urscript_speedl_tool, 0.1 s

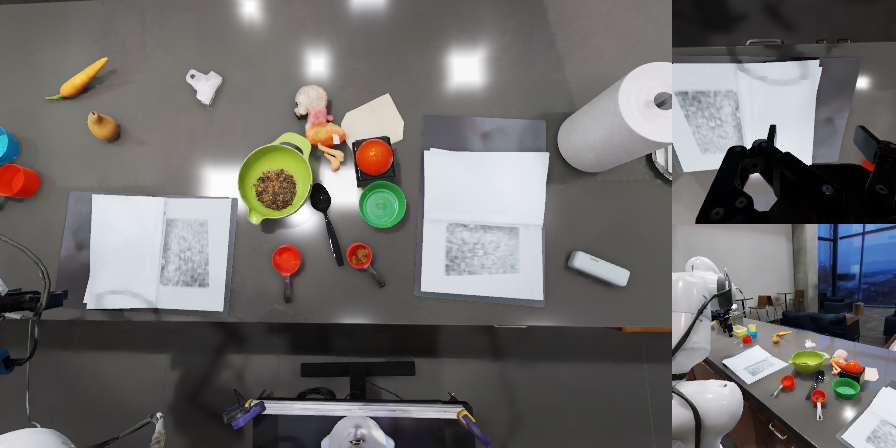R -645 655 -56, -13 99 9, -99 -13 3, 88. Camera 867, -6 99 13, 100 6 0

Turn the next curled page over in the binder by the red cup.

speedl(in_tool([-0.004, 0.019, -0.001, -0.07, -0.01, -0.03]), a=5)
rq_move(1)
